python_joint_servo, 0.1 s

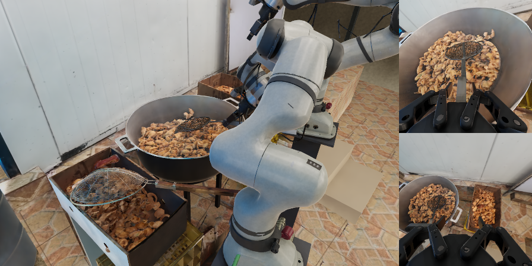R joints -3 -63 -7 -160 -3 126 -9, 350 -453 1095, 48 -1 -88, 2 -100 2, 88. L joints -93 43 24 -102 33 137 -95, 328 -175 743, 59 16 -79, -2 -97 -22, 56. Camera -87 839 1424, 41 -72 -56, -87 -50 0
right.servo_j([-0.051, -1.101, -0.126, -2.800, -0.054, 2.193, -0.159])
right.gripper.move(0.088)
left.servo_j([-1.615, 0.750, 0.424, -1.784, 0.571, 2.392, -1.656])
left.gripper.move(0.056)

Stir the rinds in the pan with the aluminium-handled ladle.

left.servo_j([-1.615, 0.748, 0.424, -1.784, 0.574, 2.392, -1.658])
left.gripper.move(0.052)
